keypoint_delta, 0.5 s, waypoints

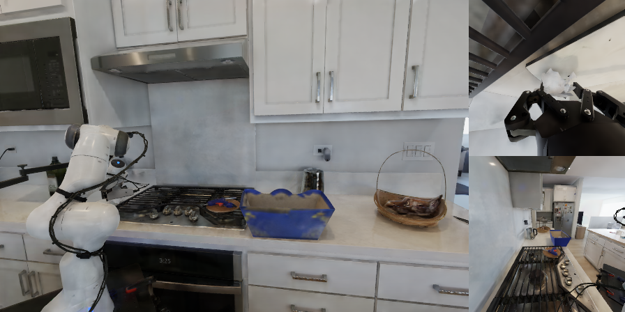R -773 477 1358, -42 76 50, -77 0 -64, 70. Camera 519, 0 17 99, 100 3 0

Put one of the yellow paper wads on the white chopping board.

R500498499508500508490500492
